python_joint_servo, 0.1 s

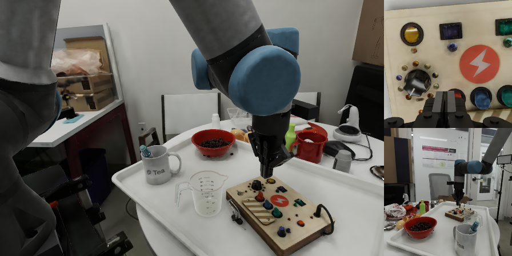R joints -213 -64 124 -151 -89 -12, 479 -146 109, 1 1 -100, -35 -94 -1, 1. Camera 90 -358 406, 58 71 -39, 75 -66 -8
arm.servo_j([-3.717, -1.114, 2.170, -2.632, -1.556, -0.215])
arm.gripper.move(0.001)

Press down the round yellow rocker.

arm.servo_j([-3.696, -1.059, 2.104, -2.616, -1.575, -0.240])
arm.gripper.move(0.000)
